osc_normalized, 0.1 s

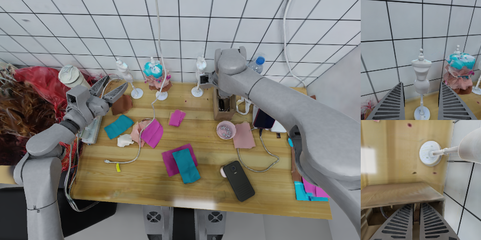R 537 -191 66, 20 -16 -97, 98 -2 21, 13. L 524 268 206, 87 -35 -34, -37 -93 0, 79. Base. Camera 141 -9 788, 34 2 -94, 0 -100 -3

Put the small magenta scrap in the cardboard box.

[-0.027, 0.026, 0.017, 0.005, 0.018, 0.013, 0.75, 0.000, 0.000, 0.000, 0.000, 0.000, 0.000, -0.34, 0.000, 0.000, 0.000]
